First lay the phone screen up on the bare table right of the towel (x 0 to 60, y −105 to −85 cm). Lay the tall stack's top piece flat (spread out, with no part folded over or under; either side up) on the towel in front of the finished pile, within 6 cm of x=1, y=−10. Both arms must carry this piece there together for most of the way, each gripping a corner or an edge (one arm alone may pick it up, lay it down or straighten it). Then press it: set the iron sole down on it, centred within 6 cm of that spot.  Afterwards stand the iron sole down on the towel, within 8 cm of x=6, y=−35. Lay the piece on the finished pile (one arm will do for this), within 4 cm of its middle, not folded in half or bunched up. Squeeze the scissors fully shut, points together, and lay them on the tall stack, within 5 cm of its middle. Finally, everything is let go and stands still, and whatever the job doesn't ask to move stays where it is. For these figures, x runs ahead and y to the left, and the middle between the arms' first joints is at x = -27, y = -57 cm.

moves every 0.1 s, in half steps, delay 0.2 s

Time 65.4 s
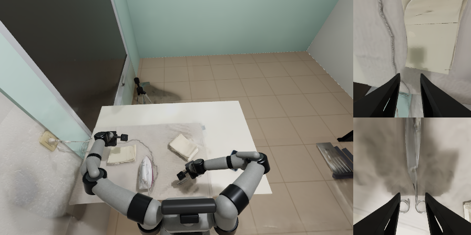C552 R515778344500600498450502587038e581678322 L382749389491598515508516402031e411667301

hold
hold
hold
hold
hold
hold
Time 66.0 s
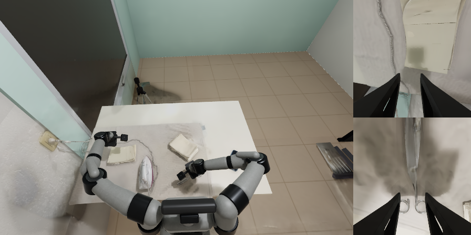C552 R515778344500600499450501587038e581678322 L382749388491599514508515401031e411667300

R500506500
R500512500
R500514500
R498512501
R498512501
R499512498
R499514498
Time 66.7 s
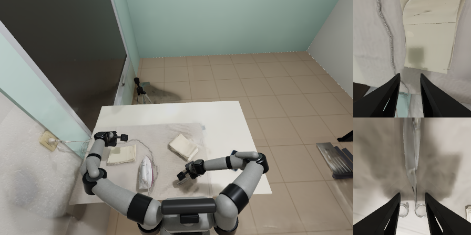C552 R515781345500600499450501587038e581679323 L382749388491599514508515401031e411667300

R500514500
R500500500
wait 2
R502498499
R501496497
R501494497
R501492497
R501494497
R500496496
R501496497
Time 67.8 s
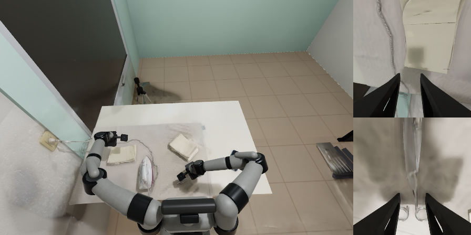C552 R515782344500600499450501587038e581681323 L382749388491599514508515401031e411667300

R501496497
R501496497500500500462
R502498499500500500462
R500500500500500500476
R500502500500500500490
R500500500500500500491
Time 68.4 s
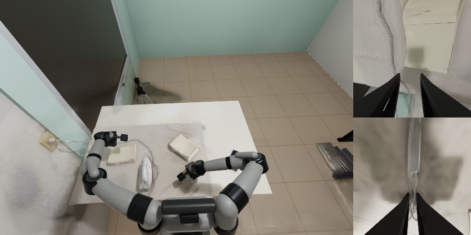C552 R515782344500600499450501586011e581680323 L382749388491599514508515401031e411667300

R500500500500500500491
R499472503
R500442504
R498420522500496500491
R496414547502492499491
R494432563502492499491
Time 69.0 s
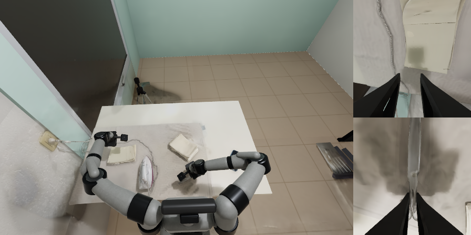C552 R515776344500600498449502586011e582676321 L382749388491599514508515401031e411667300

R495454567499492498491
R497472562499494498491
R491480562499492498491
R488486570500490500491
R492490570502490499491
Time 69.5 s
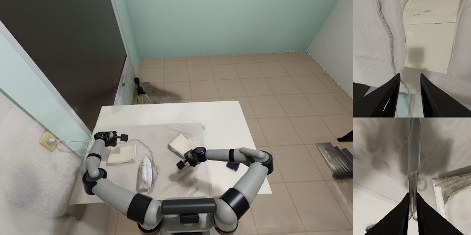C552 R514763358500600498443502582011e581669320 L382749388491599514508515401031e411667300

R490498565499490498491
R487504564497490499491
R486502566498490501491
R489504563497490499491
R489506567499492498491
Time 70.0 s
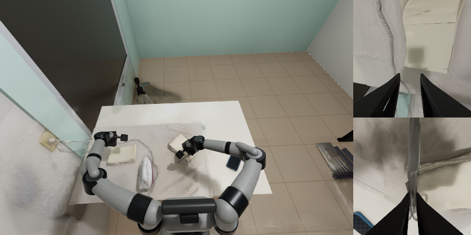C552 R511760376500600499436501577010e576672325 L382749388491599514508515401031e411667300

R487504564500492500491
R486504560498492501491
R488504555497494499491
R490506550
R491506530497496499491
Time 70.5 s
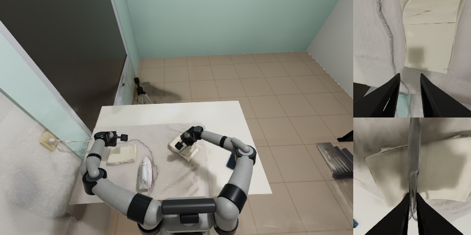C552 R509760392500600499431501572010e569677331 L382749388491599514508515401031e411667300

R493516516
R497526508
R499528507
R497522508
R496512506
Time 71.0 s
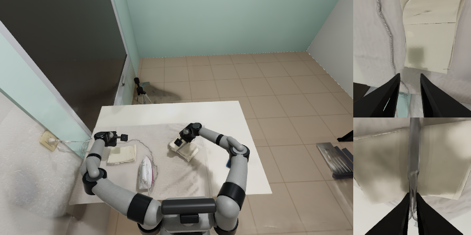C552 R508763398501600498429502571010e565681335 L382749388491599514508515401031e411667300

R495510504
R497514503
R499518503
R501520502
R499512503501500502521
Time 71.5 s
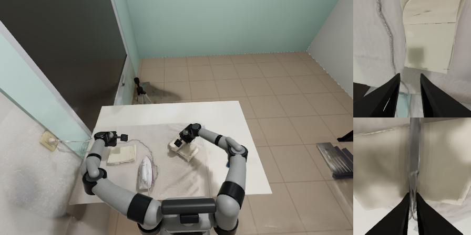C552 R508766399502600498429502571010e564683335 L382749388491599514508515401031e411667300

R499506503501500502521
R499504503500500500517
R501504502
R501504502
hold
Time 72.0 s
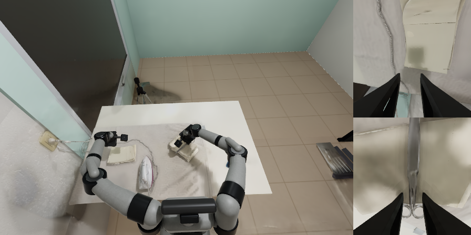C552 R507768399501600498429502571029e563684336 L382749388491599514508515401031e411667300

hold
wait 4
R500474500
R500446500
R500414494
R499392492
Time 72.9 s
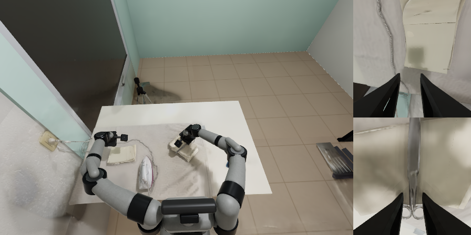C552 R508767399501600498429503570029e564683335 L382749388491599514508515401031e411667300

R503394471
R506400452
R507438465
R509474490
R507500497
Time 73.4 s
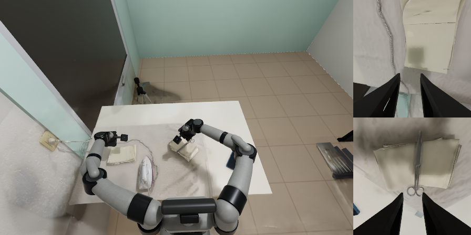C552 R506744393500600499428500570030e568672331 L382749388491599514508515401031e411667300

R505502496
R505502496
R505502496
R503502497
hold
hold
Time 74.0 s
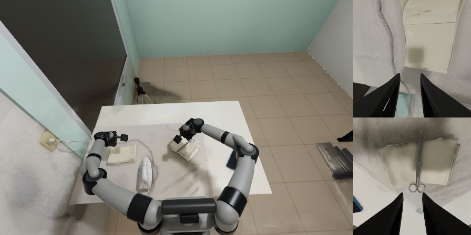C552 R507742393500600499429501570030e569670329 L382749388491599514508515401031e411667300

hold
hold
hold
hold
hold
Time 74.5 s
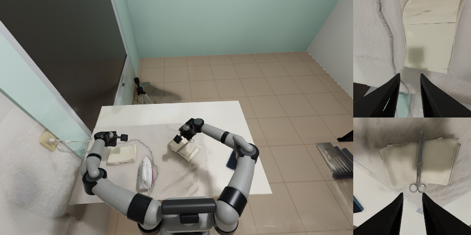C552 R507743393500600499429501570030e569670329 L382749388491599514508514401031e411667300

hold
hold
hold
hold
hold
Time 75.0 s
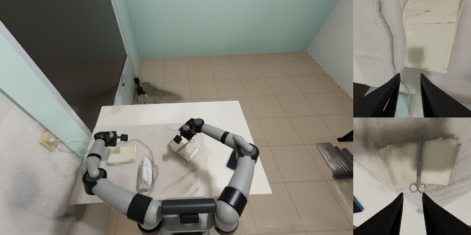C552 R507743393500600499429501570030e569670329 L382749388491599514508514401031e411667300

hold
hold
hold
hold
hold
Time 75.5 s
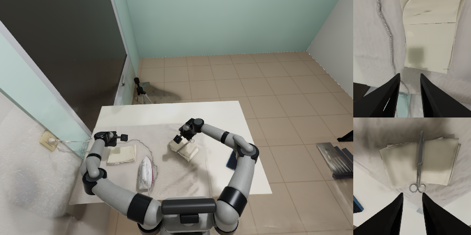C552 R507743393500600499429501570030e569670329 L382749388491599514508514401031e411667300

done
